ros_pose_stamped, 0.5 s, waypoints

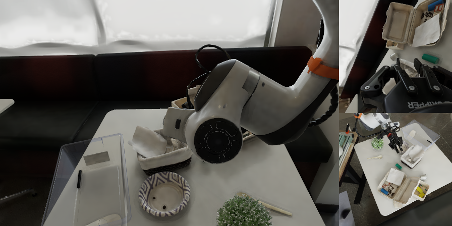R 576 23 185, 55 -65 -52, -66 4 -75, 41. Camera 275 467 581, 56 -61 -56, -77 -64 -8
pose: {position: {x: 0.5761, y: 0.0233, z: 0.1853}, orientation: {x: -0.491, y: 0.720, z: -0.487, w: 0.049}}
gripper: {position: 0.0410}

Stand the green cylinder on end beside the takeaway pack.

pose: {position: {x: 0.5389, y: 0.0297, z: 0.1558}, orientation: {x: -0.713, y: 0.503, z: -0.484, w: -0.069}}
gripper: {position: 0.0415}
